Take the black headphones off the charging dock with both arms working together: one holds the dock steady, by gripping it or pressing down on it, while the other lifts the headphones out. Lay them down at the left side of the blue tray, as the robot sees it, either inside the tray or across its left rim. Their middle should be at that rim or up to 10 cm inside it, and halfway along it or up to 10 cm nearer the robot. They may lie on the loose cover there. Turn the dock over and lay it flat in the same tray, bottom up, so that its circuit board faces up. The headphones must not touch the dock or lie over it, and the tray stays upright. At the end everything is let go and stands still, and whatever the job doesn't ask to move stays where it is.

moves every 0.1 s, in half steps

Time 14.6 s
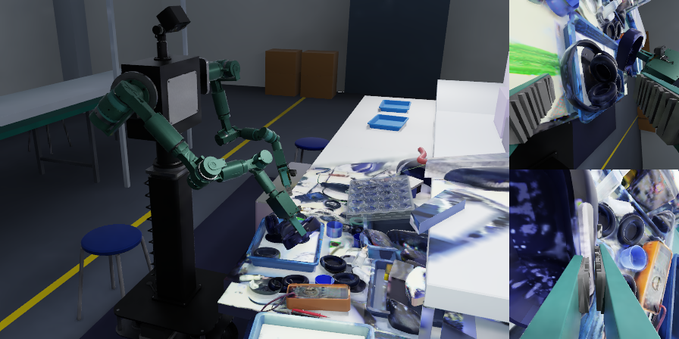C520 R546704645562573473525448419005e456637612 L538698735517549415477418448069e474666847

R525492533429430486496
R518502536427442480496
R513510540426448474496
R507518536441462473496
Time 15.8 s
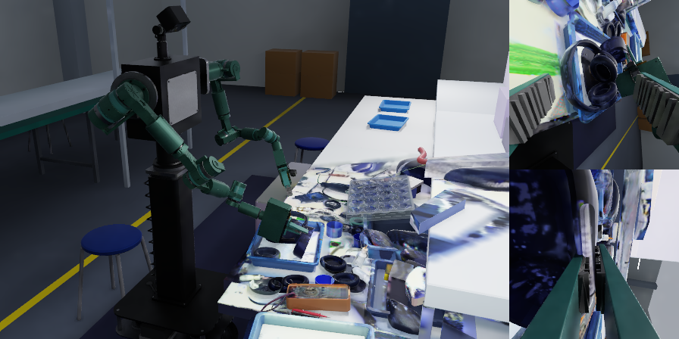C520 R550710655592527471526404492005e449645632 L538698735517549415477418448069e474666847

R499504503
R499504503
R497502503
R497504503
R499504503
R500502504
R499504503
R499504503
R499502503
R497502503
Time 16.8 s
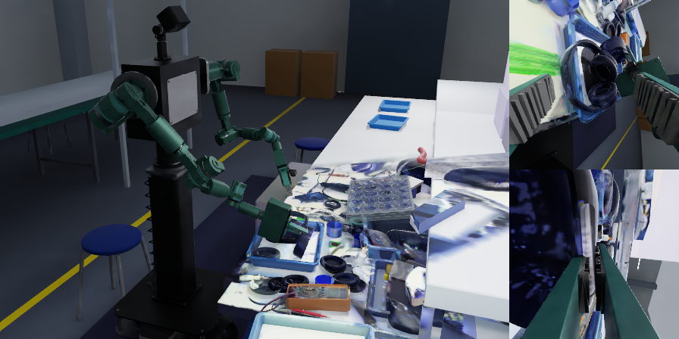C520 R550710655592527471526404492005e449645632 L538698735517549415477418448069e474666847

R497510503501500502516
R499518503501500502516
R491512505501500502510
R486504507
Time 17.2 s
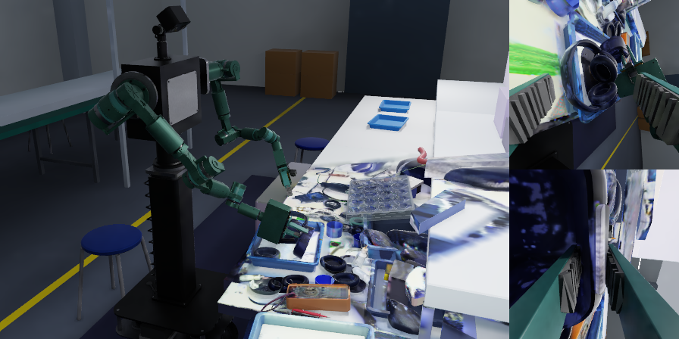C520 R549711655592528471526404492020e449645633 L538698735517549415477418448069e474666847

R475502507
R464500513
R469502509
R481500507
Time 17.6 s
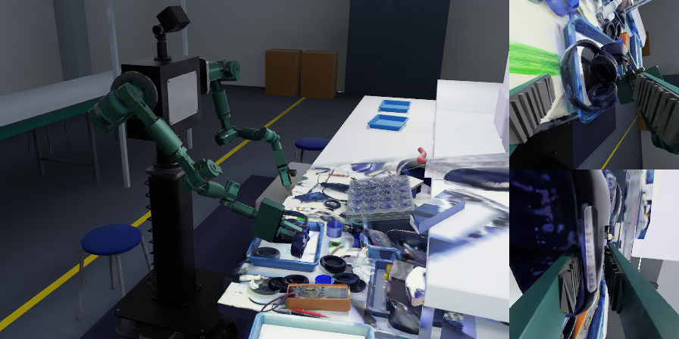C520 R543711658592528471527404491021e447647631 L538698735517549415477418448069e474666847

R491500505
R496500501
hold
hold
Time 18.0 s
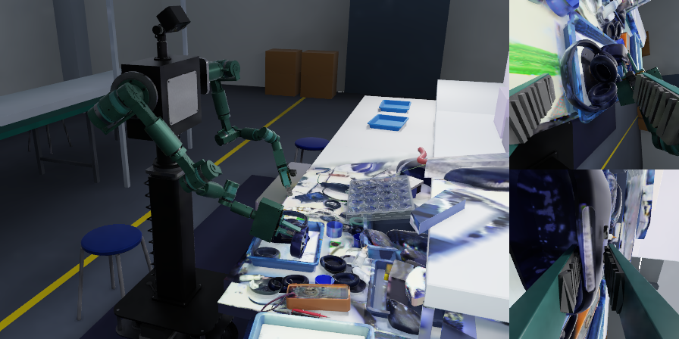C520 R542711658592528472527404491021e447647630 L538698735517549415477418448069e474666847

hold
R499500503501500502540
R497500503502500506540
R494496502504500511540
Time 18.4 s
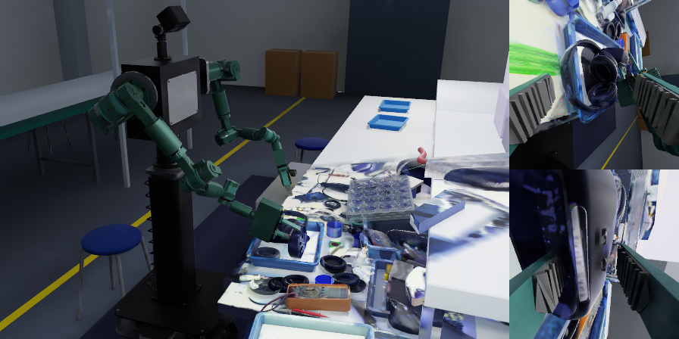C520 R541712659590533472531405491047e447647628 L538698735517549415477418448069e474666847

R492494503506500517529
R496496501508500527517
R499498503510500533506
R501502497515502541500
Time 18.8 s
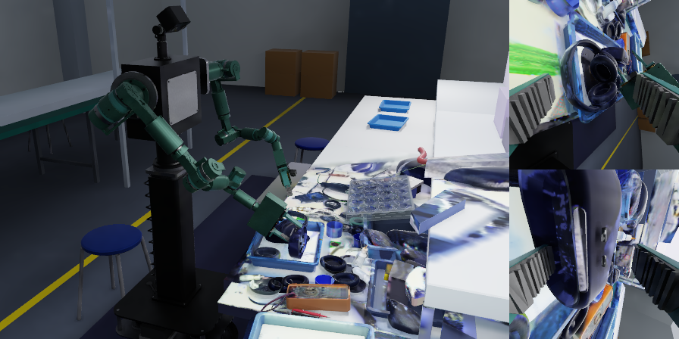C520 R539712659580554475552416485070e452642621 L538698735517549415477418448069e474666847

R506502498516500550500
R507506495518502555500
R506510498521502556500
R503514501518502549500
